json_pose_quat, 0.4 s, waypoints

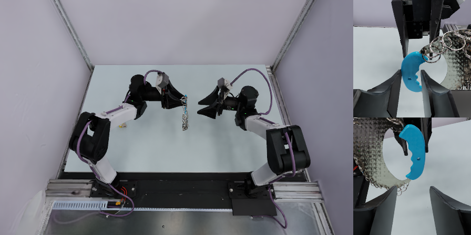R 308 -80 220, 11 99 0, 98 -11 -16, 50. L 325 -3 249, -1 -100 3, -100 1 6, 29. Camera -192 11 952, 52 2 -85, 1 -100 -1
{"right": {"position": [0.308, -0.080, 0.220], "rotation": [0.512, -0.563, -0.429, -0.487], "gripper": 0.050}, "left": {"position": [0.325, -0.003, 0.249], "rotation": [0.525, 0.506, -0.480, 0.487], "gripper": 0.029}}

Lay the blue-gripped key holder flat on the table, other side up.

{"right": {"position": [0.309, -0.093, 0.221], "rotation": [0.501, -0.580, -0.407, -0.497], "gripper": 0.051}, "left": {"position": [0.324, -0.002, 0.250], "rotation": [0.525, 0.504, -0.482, 0.488], "gripper": 0.000}}
